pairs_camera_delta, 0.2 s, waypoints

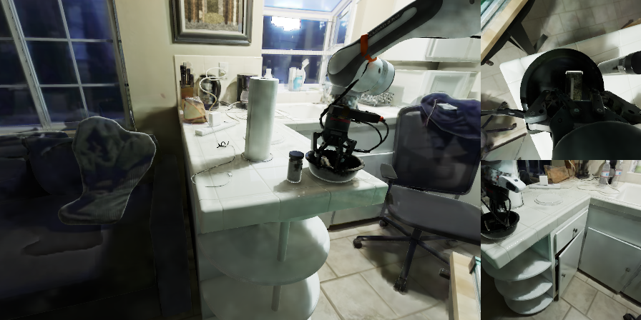R 280 16 755, -20 97 9, -98 -20 0, 57. Camera 657, 2 -92 -40

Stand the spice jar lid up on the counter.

position x=-6 y=+6 z=+6 rotation rx=+1.5 ry=+0.1 rz=+0.1 grip=-1
